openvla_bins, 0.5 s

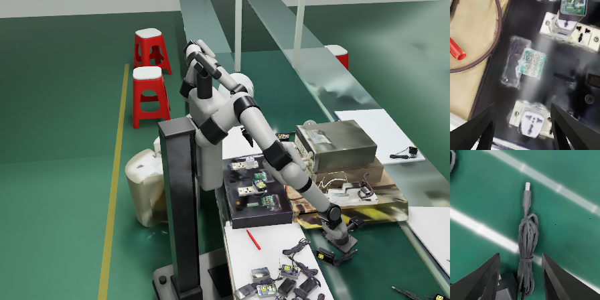R 455 383 1609, 31 63 71, 60 45 -66, 39. L 148 -29 1940, 24 97 10, -90 26 -36, 50. Base. Camera 1277, 0 -83 -56

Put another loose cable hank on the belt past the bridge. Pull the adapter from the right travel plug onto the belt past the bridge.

128 128 128 128 128 128 113 124 149 93 134 149 146 173 128 128 128
